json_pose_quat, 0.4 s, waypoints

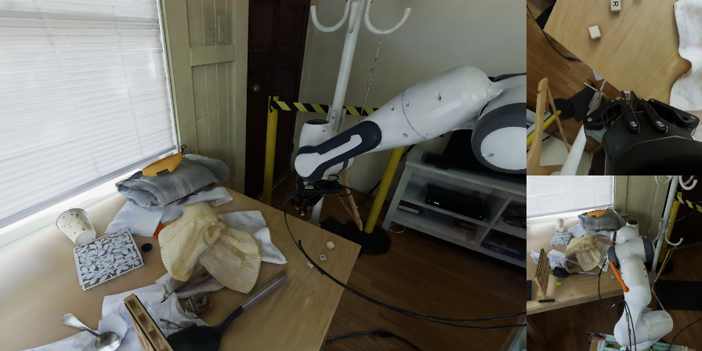R 680 144 51, 1 0 -100, 39 92 0, 17. Camera 146 672 642, 72 -47 -52, -52 -85 5
{"arm": {"position": [0.680, 0.144, 0.051], "rotation": [0.003, 0.200, 0.980, -0.002], "gripper": 0.017}}

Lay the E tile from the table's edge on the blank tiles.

{"arm": {"position": [0.587, 0.138, 0.058], "rotation": [0.000, 0.096, 0.995, -0.002], "gripper": 0.000}}
